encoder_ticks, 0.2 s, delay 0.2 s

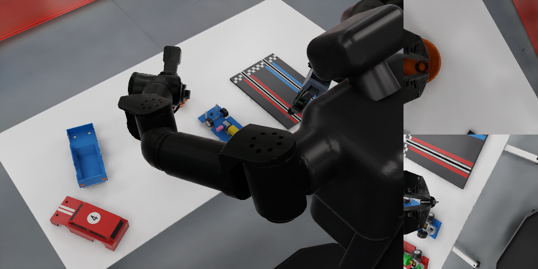R joints -104 -70 122 -138 58 -36 48, 312 -174 142, 29 17 -94, -51 86 0, 7. L joints -72 18 -97 -56 75 26 -4, 635 3 36, 47 -47 -75, -70 -71 0, 18. Camera -280 566 1170, 51 -36 -78, -59 -81 -1
861,1251,3434,474,2703,1635,2600,7,1225,2257,947,1410,2905,2339,2007,18

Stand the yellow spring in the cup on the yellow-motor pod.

861,1251,3434,474,2703,1635,2600,0,1225,2257,947,1410,2905,2339,2007,28
